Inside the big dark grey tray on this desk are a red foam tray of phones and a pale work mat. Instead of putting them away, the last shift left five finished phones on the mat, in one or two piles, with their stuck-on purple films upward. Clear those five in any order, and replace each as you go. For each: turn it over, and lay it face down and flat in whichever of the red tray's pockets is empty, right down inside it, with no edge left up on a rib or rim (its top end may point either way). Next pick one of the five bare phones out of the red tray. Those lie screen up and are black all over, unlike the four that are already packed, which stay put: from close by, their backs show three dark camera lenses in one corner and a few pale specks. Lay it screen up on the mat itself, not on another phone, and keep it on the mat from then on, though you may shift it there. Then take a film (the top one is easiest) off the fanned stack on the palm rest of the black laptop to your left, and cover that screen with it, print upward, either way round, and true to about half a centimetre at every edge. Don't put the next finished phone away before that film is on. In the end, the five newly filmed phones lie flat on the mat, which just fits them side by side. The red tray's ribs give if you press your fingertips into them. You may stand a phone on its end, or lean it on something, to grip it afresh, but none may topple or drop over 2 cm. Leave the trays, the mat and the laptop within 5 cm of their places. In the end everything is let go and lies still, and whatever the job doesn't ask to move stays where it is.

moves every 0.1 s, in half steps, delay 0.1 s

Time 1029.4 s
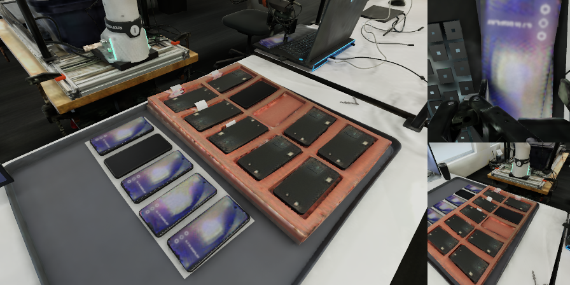C544 R579612534500600500439500579079e494481481

R501496498
R501496498
R502496500
R502496500
R502496500
R502494500
R502494500
R502496500
R500496502
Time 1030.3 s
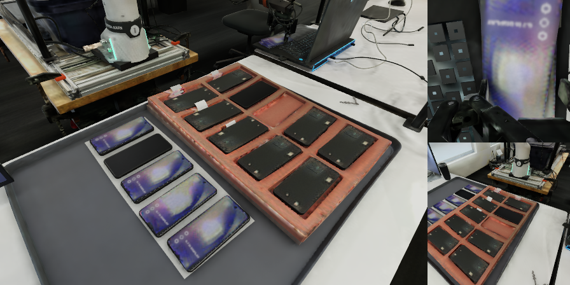C544 R579612533500600500439500579079e494481481

R499494504
R497494507
R497494507
R497494507
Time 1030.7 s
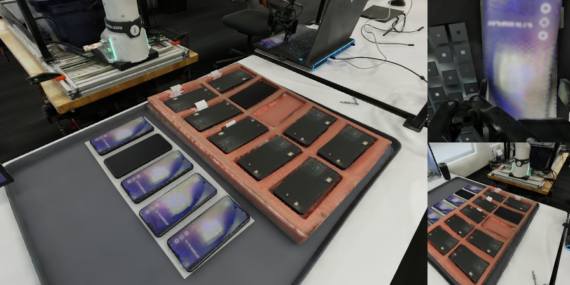C544 R579612532500600499440500580079e494481481

R499494506
R499494504
R499496504
R499496502
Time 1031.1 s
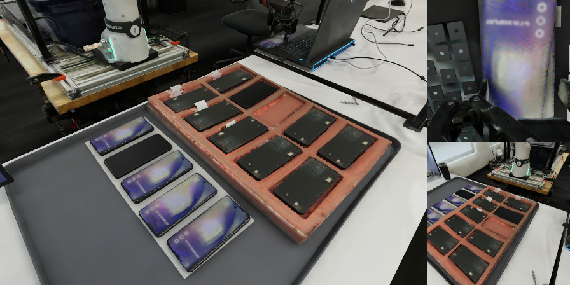C544 R579612533500600499439501580079e494481482

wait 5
R501498496
R504494491
R507496488
R511498485
R509502488
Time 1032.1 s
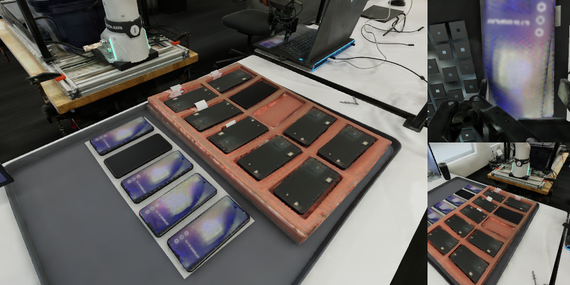C544 R580611532500600499440501580079e494481482

R508506490
R505508495
R505508497
R503508497
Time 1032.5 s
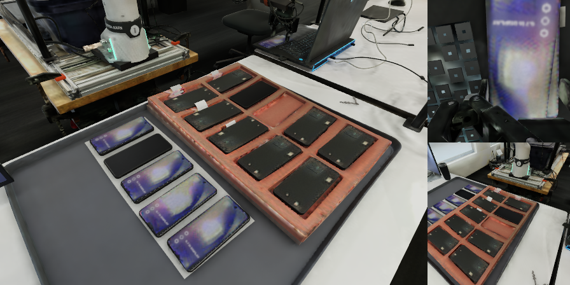C544 R580611531500600499440501580079e494481481

R503508497
R503508497
R503508497
R503508497
R504508499
R504506501
R504504501
R505502503
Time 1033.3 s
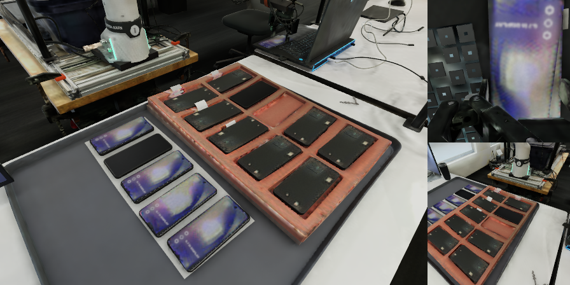C544 R580611531500600499440501580079e494481481

R505500503
R503500503
hold
hold
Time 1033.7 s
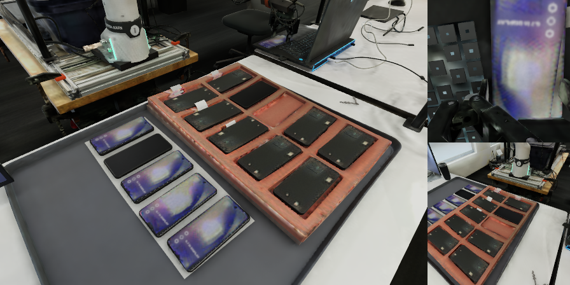C544 R581612531500600499439500580079e494482481

hold
R499500502502500500480
R500500502502500500480
R500500502502498500483
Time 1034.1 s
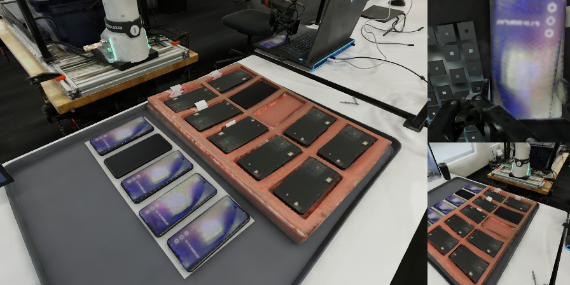C544 R580612531499600500439500580069e494482481

R500500500500500498490
R500500500500500498490
R500500500500500498490
hold
hold
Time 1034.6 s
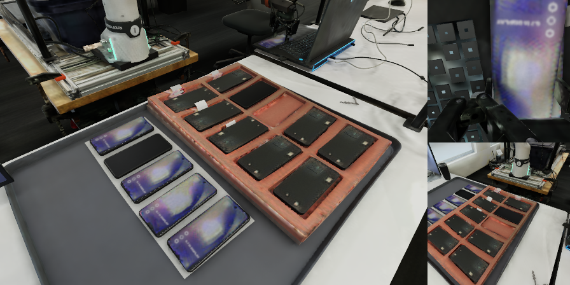C544 R581611531500600500439500579069e494482481

hold
hold
hold
hold
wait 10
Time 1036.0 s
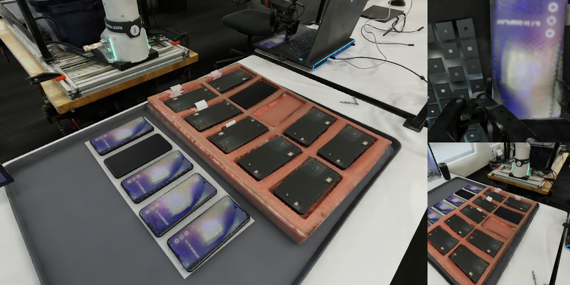C544 R581612531500600500439500579069e494481481

hold
R498486499
R498474499
R493442489
R489410480
R465410440
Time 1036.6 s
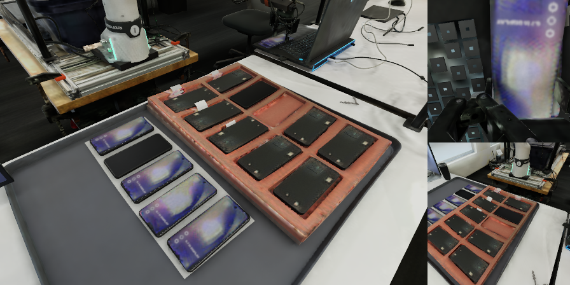C544 R581608530502600499439502579069e491478480

R439420405
R417446376501496506490
R408468363503494505490
R407480366505494503490
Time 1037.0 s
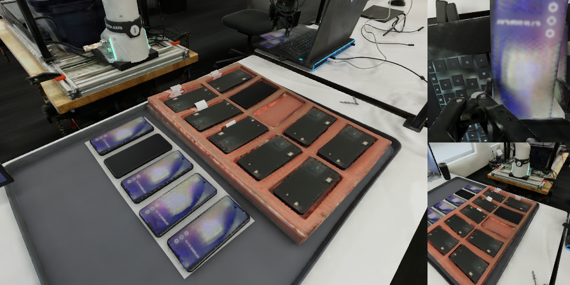C544 R573600514501600497440503580069e483469475

R408484370507494503490
R411482375506494501490
R414480378506494501490
R418478379506494499490
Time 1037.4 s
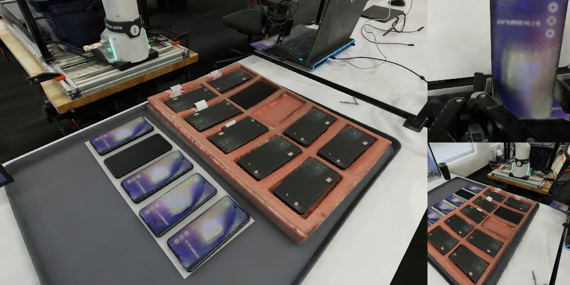C544 R559601489499600498440501580069e471460469

R420478379506494499490
R424478378503492497490
R426480378503492497490
R428480377503492497490
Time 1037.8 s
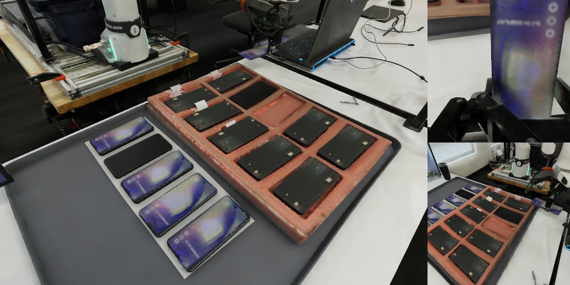C544 R546601468498600498439500579069e462455466

R430482377503494497490
R432482376503494495490
R431484374503492495490
R430484375503492495490
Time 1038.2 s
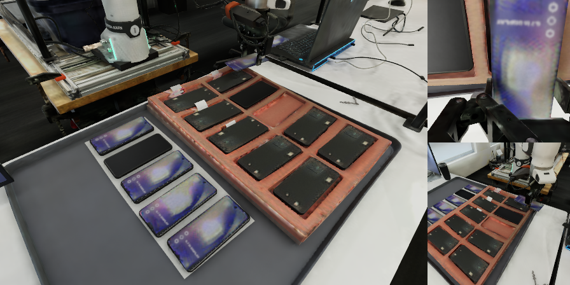C544 R535601450498600499439500579069e455452465

R428484375501492496490
R426484378501492496490
R425486380501492496490
R421486381501492496490
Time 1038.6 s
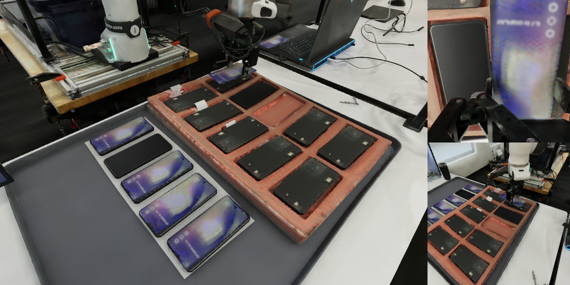C544 R521601430498600499438499578069e449451463

R419488381501492496490
R417488384501492496490
R415488384503492495490
R414488387503492495490
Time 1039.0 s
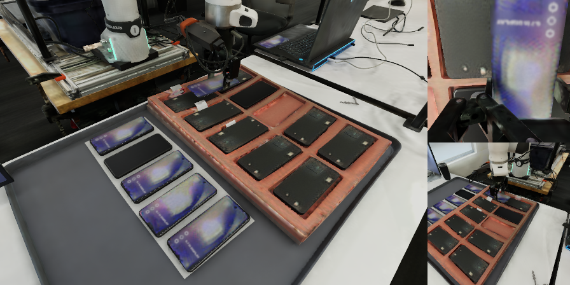C544 R505601412498600499437499578069e445450461

R410490388501492496490
R408490390501492496490
R408490390501492494490
R407490390501492494490
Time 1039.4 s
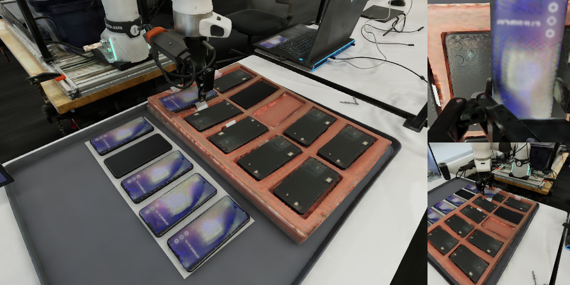C544 R484601394498600499437499577069e439450457

R406492389501492494490
R408494388503492493490
R412496389503492495490
R428500396505492495490
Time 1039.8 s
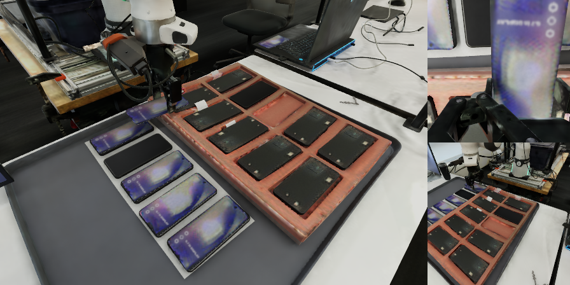C544 R468600382498600498436500577069e435450455

R441504405505492495490
R456508410507492496490
R465512412507492496490
R480530423507494496490
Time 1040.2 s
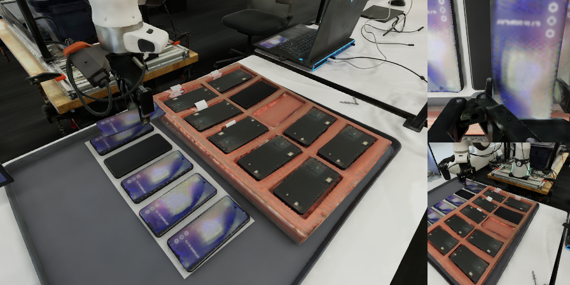C544 R457600370498600497436501576069e432452449

R488550433507494496490
R504568454507492496490
R513580468505492497490
R520574473503492497490
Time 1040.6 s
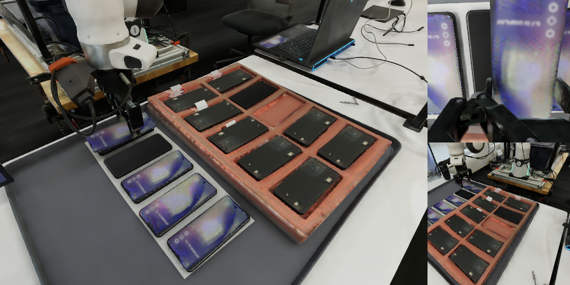C544 R453607366499600499436499577069e431456442

R521562475501494496490
R522540472500494498490
R522522470
R520510471
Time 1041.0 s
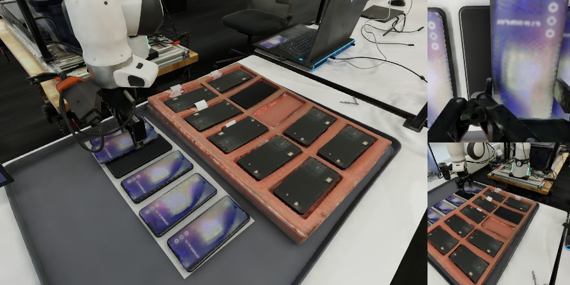C544 R454614366499600500434499575069e431460436

R520504473
R518504473
R515506478
R511506487
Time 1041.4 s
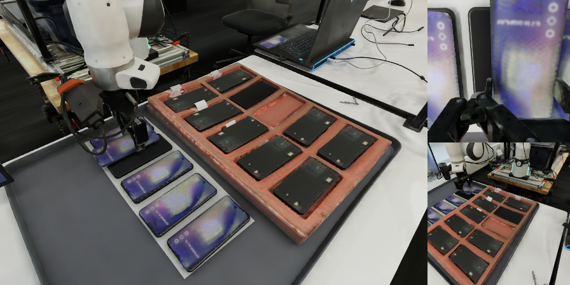C544 R455614363499600499433500575069e431461435

R507506494
hold
R501500504
R499496506
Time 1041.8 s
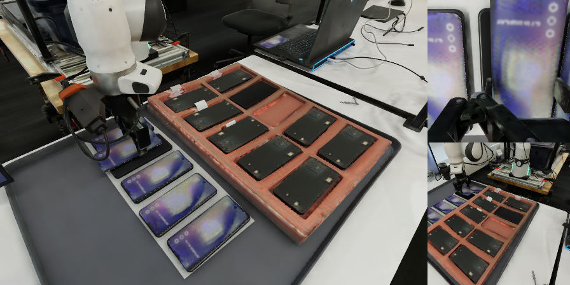C544 R456615362500600499433501574069e432462434

R499496506
R499494506
R497494505
R497494503
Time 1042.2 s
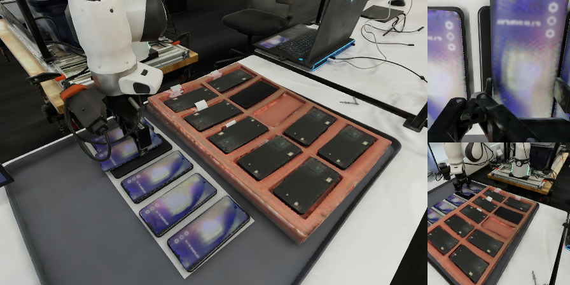C544 R456615362500600500433500574069e432462433

R496494501
R496494501
R496494501
R498496500
R499498502
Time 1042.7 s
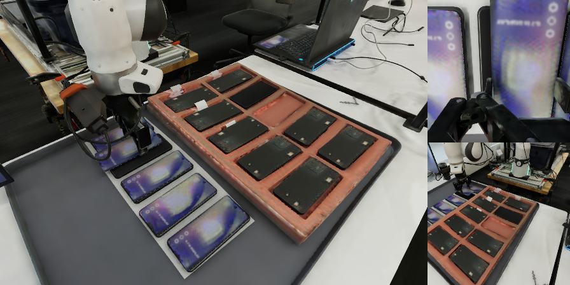C544 R456614362499600500433500574069e432462434

hold
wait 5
R509504502
R516508500
R516508500
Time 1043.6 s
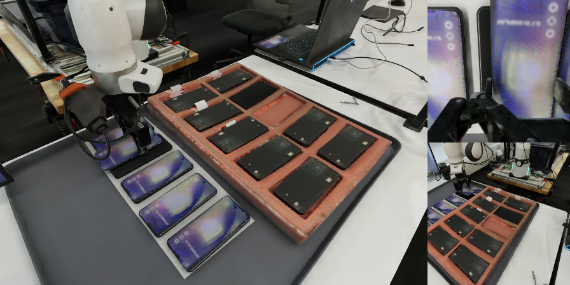C544 R457614363500600500433500574069e432462434

R518510500
R520514497
R522516497
R519516495
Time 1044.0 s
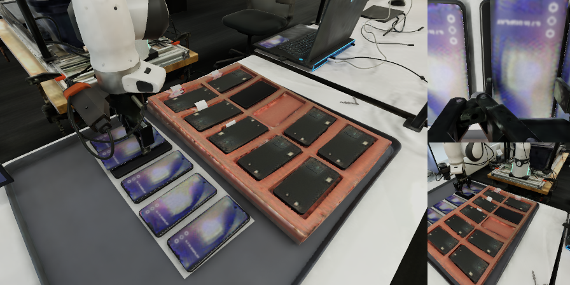C544 R459615363500600500434500575069e432462434

R517518494
R515520492
R512522489
R509522488
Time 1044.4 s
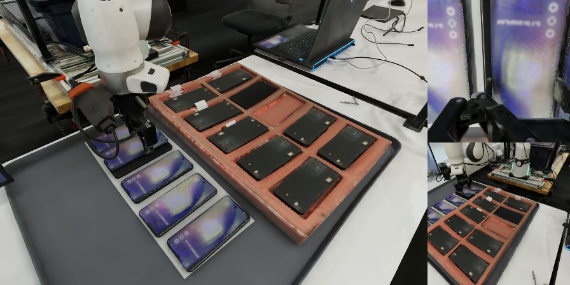C544 R460615364500600501434499575069e433462434

R509520486
R508518484
R510516483
R510514481
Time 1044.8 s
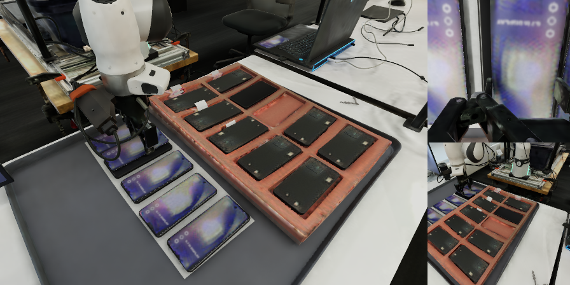C544 R460616364500600501433499575069e433463433

R508512484
R505510486
R502506491
R499504494
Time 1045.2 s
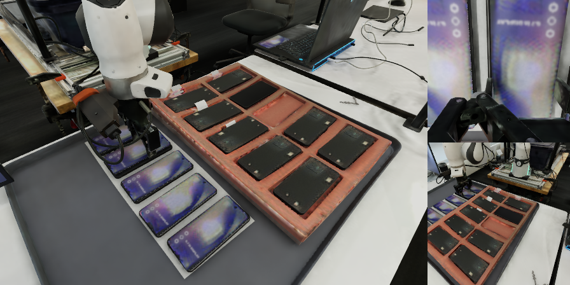C544 R461618363500600500433500574069e434464432

R500500498
hold
hold
R500496502
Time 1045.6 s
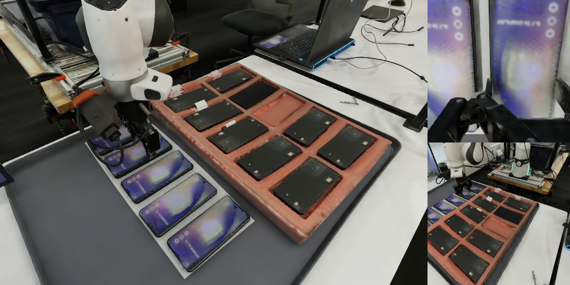C544 R461618362500600500433500574069e434465431

R499496502
R499496502
R499496502
R499496502
R499496502
R499496502500502500514
R499496502500502500509
R499496502500500500509
R499498502
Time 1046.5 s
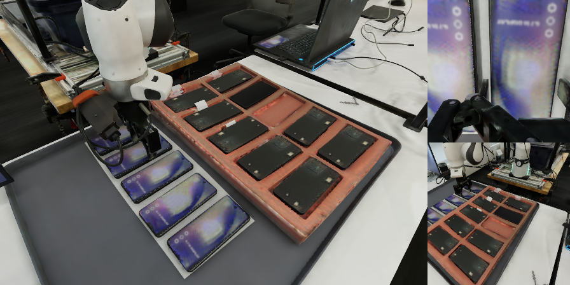C544 R461618362500600500434500575079e434465431

R499498502
R499498504
R499500504
R499500504
R499500504
R499500504
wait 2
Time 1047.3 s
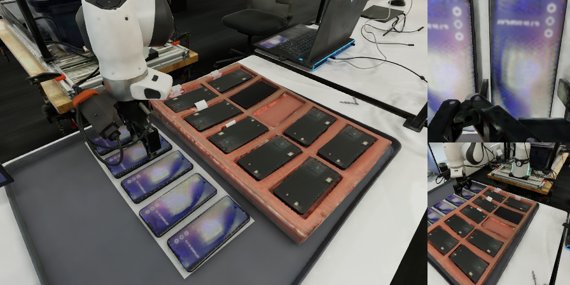C544 R461618362500600500433500575078e434464431

R499490502
R499482502
R502466500
R505452497
R526452471492500510508
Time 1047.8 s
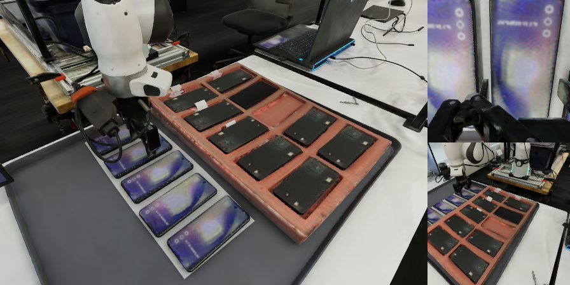C544 R461615361499600498433501574078e435463433

R547456448484500520508
R568472422476500530506
R583486407471502535500
R586498394470502538500
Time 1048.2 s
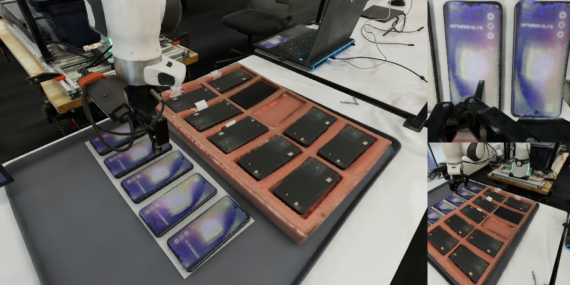C544 R471607353487598485432502573086e443463436

R584512384468502540500
R576520379468502540500
R574524378468504540500
R564524388471504535500
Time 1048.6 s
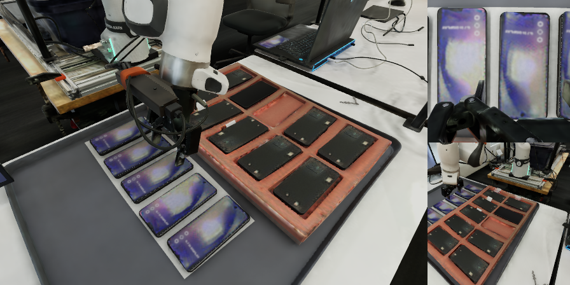C544 R481606341471592472431501573086e455468435

R556522398474502531500
R542522418481502523500
R530520433486502518500
R516520453491502512500
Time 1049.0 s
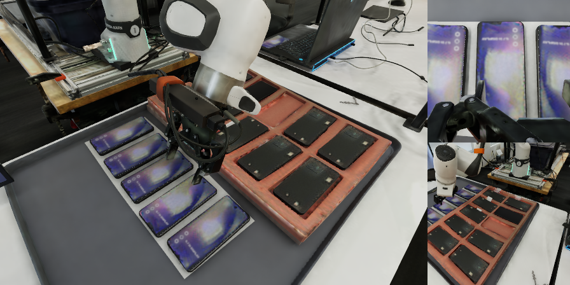C544 R488606331462585463431500573086e464476433

R508518465492502510500
R505516476496502507500
R504516483496502507500
R505514485497502505500
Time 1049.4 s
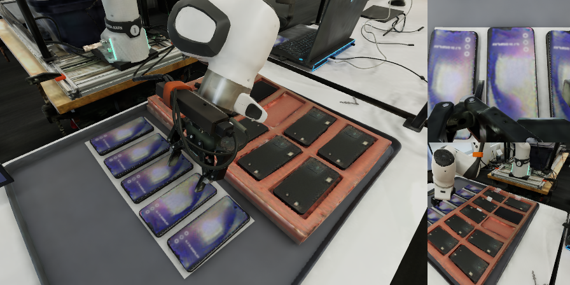C544 R489607329460583462432500573086e466479432

R503516487497502505500
R504516489
R504512491
R503506493
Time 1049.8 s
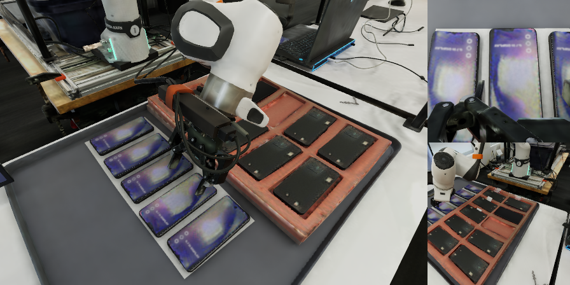C544 R489608327458582461432500573086e467480431

hold
hold
R499496502
R497498505
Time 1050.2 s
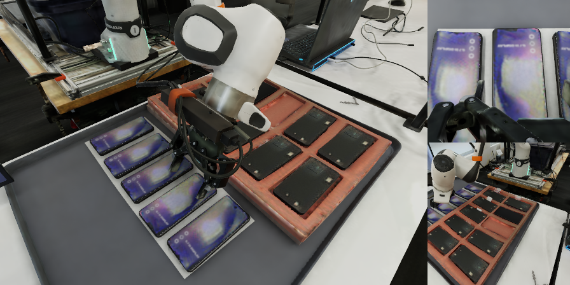C544 R489609326458582461432500573086e468482431

R497498505
R499498504
R499498504
R499498504
R499498504
R499498504
R491514498
R486528493
R486528491
R485536487
R488540484
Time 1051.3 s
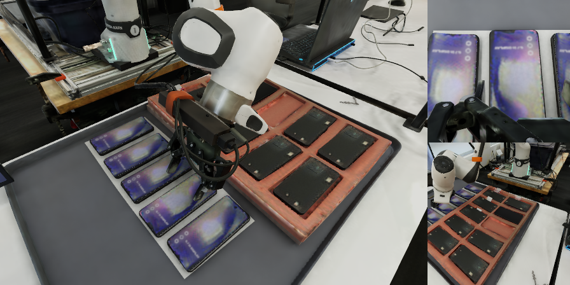C544 R487611327456581462433499574086e468483430

R491540479
R497534478
R498532476
R502528473
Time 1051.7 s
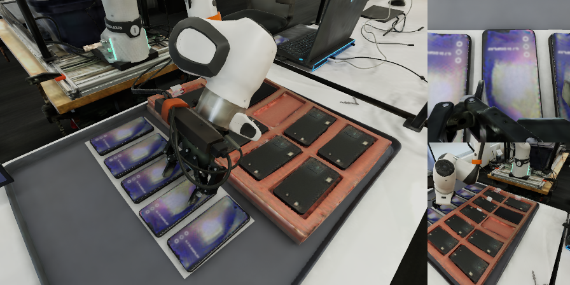C544 R485614326455581462433498574086e468485429

R502526475
R502528473
R502530473
R504526474
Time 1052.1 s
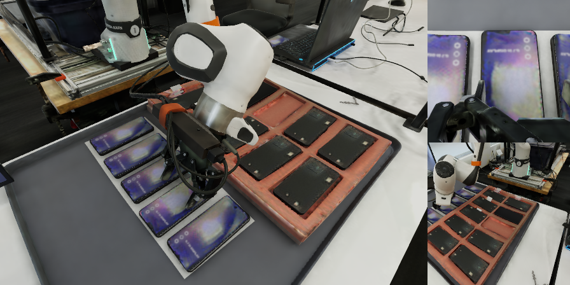C544 R484616326455581462433498574086e468486428

R507522476
R507518478
R510516479
R508514482
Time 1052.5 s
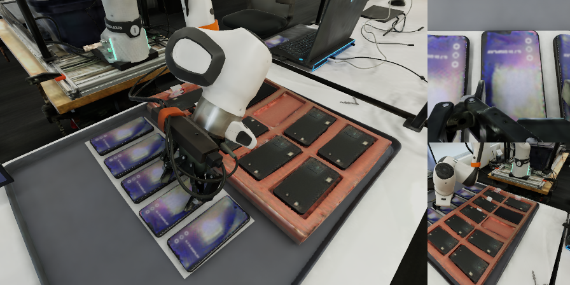C544 R483617325455581462433498574086e469487427

R508514482
R507514484
R504512489
R503506495
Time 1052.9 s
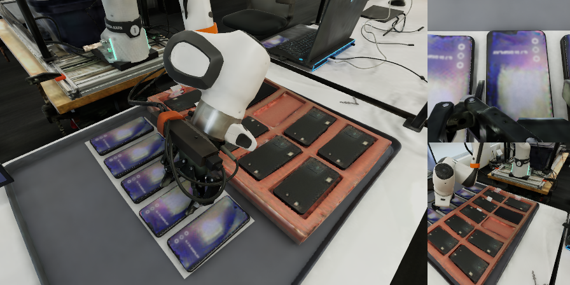C544 R484618323458582461432500573086e468488426

R504502499
R504498501
R503498503
R501498504
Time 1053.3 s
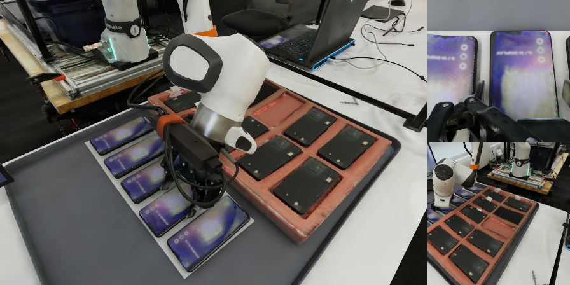C544 R485619322458582461432500573086e468489426

R499498504
R499498504
R499498502
R497498503
R497498503
R497498503
R497498503502500501460
R499498504502500501460
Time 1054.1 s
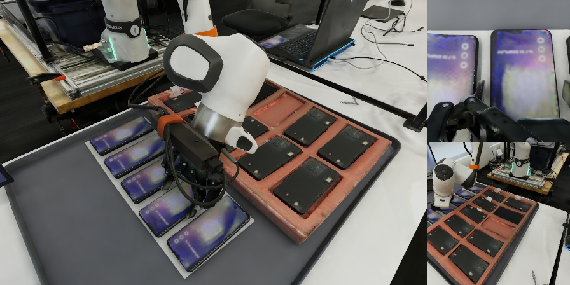C544 R485619322458582461432500573083e468489426

R499498502500500502462
R499498502500500502469
R499498502500500502469
R499498502500500502469
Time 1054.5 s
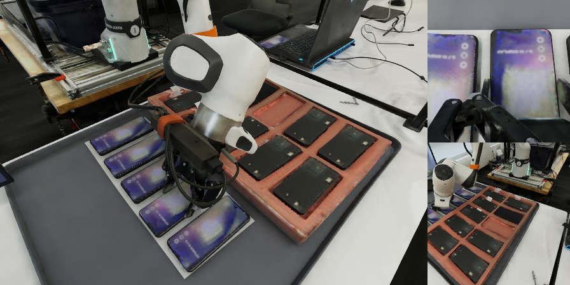C544 R485619322458582461432500573075e468489426

R499498502
R499498502
R499498502
hold
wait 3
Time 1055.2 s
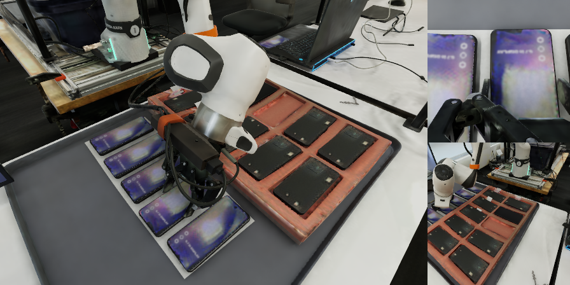C544 R484619323457582461432500574075e468489426

hold
R500486500
R500474500
R502448501501500498490
R505424503504500493490
R509424510514502480490
R511434520523506466490
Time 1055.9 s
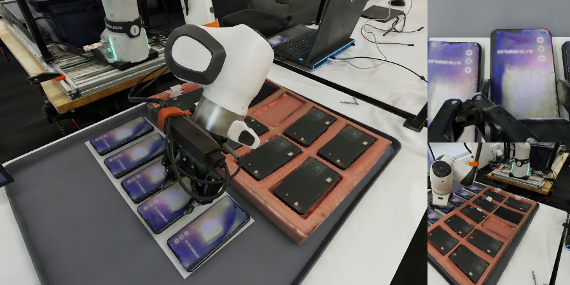C544 R486612322458582462432500574075e466485427

R512454526529508456490
R510468526530508454490
R512478526530508452490
R518484525529508450490
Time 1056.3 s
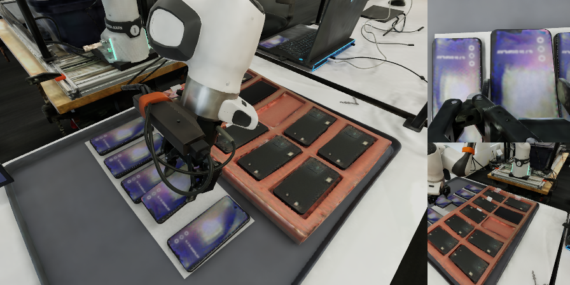C544 R487606325474594476436502577075e457479426

R522486522529508448490
R523484519527508448490
R521482518527508450490
R519480518527510450490
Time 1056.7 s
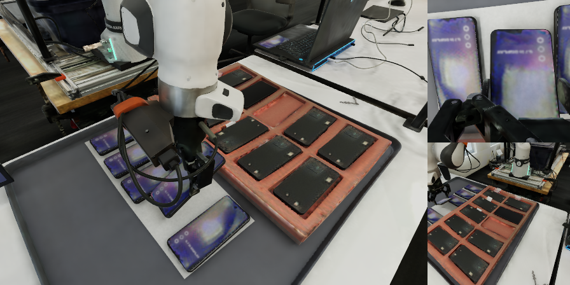C544 R491605329499600494441504581075e445477422

R521478518528510452490
R522476513525510451490
R523476509525510451490
R524480505527512450490
